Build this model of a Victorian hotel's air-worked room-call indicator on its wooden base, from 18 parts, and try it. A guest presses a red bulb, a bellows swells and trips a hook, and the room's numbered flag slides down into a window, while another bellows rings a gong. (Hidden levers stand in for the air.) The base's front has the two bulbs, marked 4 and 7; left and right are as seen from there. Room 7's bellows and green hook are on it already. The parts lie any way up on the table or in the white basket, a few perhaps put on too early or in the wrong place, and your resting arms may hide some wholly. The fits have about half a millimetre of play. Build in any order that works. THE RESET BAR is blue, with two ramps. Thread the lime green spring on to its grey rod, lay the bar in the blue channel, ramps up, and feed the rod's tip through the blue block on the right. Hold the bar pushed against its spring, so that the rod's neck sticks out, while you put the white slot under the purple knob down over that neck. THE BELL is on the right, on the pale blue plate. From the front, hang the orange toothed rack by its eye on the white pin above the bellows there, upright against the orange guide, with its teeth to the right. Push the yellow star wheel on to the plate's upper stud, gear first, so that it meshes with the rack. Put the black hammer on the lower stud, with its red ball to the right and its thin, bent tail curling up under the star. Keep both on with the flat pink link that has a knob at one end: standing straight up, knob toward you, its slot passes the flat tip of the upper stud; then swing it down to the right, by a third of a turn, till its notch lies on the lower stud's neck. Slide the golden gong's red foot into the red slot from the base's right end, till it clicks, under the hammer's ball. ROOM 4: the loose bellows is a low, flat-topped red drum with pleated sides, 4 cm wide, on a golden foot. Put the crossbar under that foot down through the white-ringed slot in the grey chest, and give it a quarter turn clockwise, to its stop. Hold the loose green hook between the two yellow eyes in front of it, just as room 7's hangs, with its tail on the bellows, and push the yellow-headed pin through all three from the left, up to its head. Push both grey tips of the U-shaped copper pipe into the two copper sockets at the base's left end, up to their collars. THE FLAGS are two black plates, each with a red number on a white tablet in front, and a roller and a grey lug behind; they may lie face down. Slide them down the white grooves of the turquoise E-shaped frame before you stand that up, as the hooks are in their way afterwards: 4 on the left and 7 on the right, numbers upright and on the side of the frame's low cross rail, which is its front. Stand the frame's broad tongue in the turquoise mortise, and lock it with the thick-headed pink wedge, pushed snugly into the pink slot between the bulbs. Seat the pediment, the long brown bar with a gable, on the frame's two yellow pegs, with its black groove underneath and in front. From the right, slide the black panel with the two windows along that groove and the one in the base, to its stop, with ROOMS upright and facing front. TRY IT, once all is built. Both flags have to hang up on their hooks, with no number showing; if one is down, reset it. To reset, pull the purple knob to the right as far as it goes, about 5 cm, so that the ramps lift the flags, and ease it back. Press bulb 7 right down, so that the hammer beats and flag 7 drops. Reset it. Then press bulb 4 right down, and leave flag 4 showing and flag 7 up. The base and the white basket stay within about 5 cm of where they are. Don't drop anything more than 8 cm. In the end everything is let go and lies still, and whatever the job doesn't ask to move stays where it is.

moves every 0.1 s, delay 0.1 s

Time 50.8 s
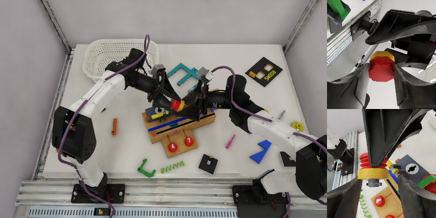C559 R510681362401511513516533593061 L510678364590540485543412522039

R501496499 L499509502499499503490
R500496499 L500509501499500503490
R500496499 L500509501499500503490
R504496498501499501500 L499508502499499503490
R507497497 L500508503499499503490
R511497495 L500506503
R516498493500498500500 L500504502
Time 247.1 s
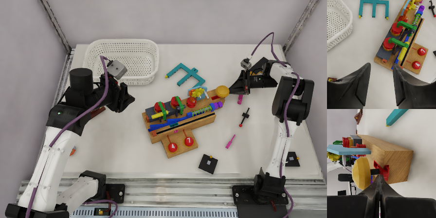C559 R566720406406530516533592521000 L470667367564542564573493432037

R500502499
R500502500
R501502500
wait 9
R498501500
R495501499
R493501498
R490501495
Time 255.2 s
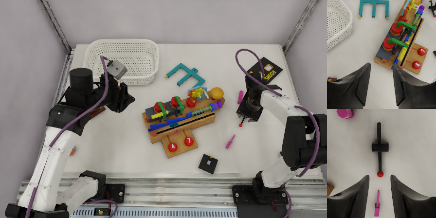C559 R585731377518594530586500448037 L470667367564542564573493432037

R502521506500499499500
R503518505
R503512504
R503507502
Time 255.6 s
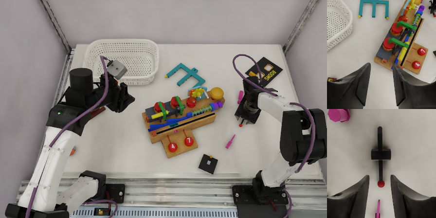C559 R585737378518594529586500448037 L470667367564542564573493432037

R503503503
R503502503
R503502502
R503502501
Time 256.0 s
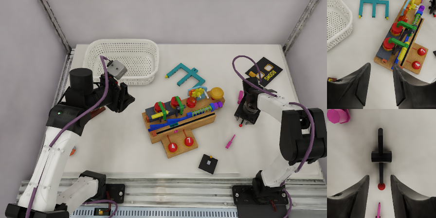C559 R585737378518594530586501448037 L470667367564542564573493432037

R503502500
R503502500499500499462
R502501500499500500462
R501501500499500500477
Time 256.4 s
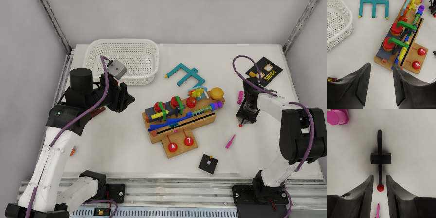C559 R586738379518594530586500449005 L470667367564542564573493432037

R500500500500500500495
R500500500499500500495
R500500500499500500495
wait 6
R501490501501498498495 L506503500499503502500
R502479503501496496495 L513505500498506503500
R504462511511489490495 L524508500497511506500
R506446521521483484495 L531509501496514508500
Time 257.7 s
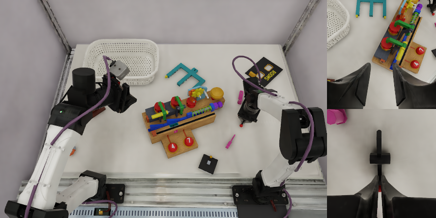C559 R587737378520594529587496451006 L474670366567545559569492428037

R502441521530476479495 L540508500497519510500
R496444517534471475495 L546508499497523511500
R490461504530468471495 L551509496496527513506
R487472499527467469495 L553510494495530515506
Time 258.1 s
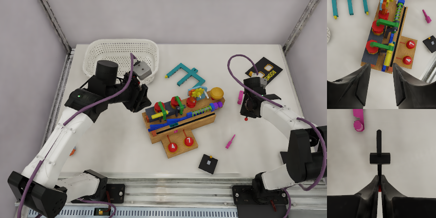C559 R587724380526578557596487474006 L489674366573555539551492415039

R484477497524466467495 L553507491495533516508
R482477496524466467495 L552506487494535515505
R479475496524467466495 L553504489495535513500
R477475494523467466495 L553504491496534510500
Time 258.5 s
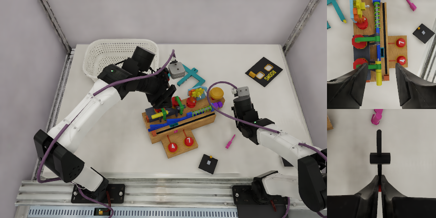C559 R581724374523561576590458506006 L509676367573568512523493403047

R476472493522468466495 L549511492497526507500
R475469492521469466495 L543517491498520504500
R474463492521471465495 L530521486497513502500
R472460491521472465495 L523518486498508500500
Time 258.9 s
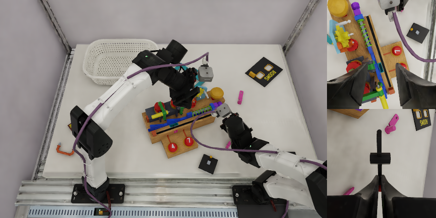C559 R574722369511544589563427528006 L525682366568573495502492400047

R470454491522474464495 L515511488498505499500
R468450490522475463495 L510509490498504499500
R461442491522477463495 L505505493498503499500
R454438490521478463495 L503503496
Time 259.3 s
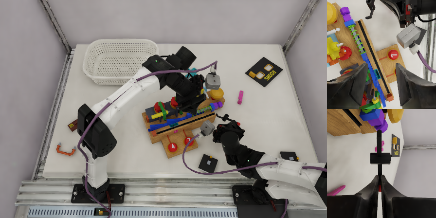C559 R563712365496528596520406528005 L528685364568573492498492400047

R449441490518481468495 L502503496
R444443492515483473495 L502503496
R448451495512487483495 L502503496
R454460495509490490495 L502503496
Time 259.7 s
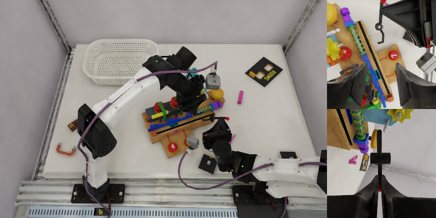C559 R547701362483520596481403517006 L528685364568573492498491400047

R472472496506494497495 L502502496
R484479497505497501495 L502501497
R492481499504499505495 L501501498
R494483499503499507495
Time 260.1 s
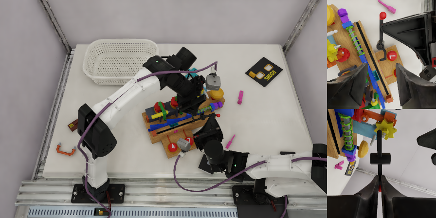C559 R541698362481519596471405513006 L528685363568572490497490401047

R493484499503499508495
R493484499503499508495
R493485499503499508495
R495487499502499507495
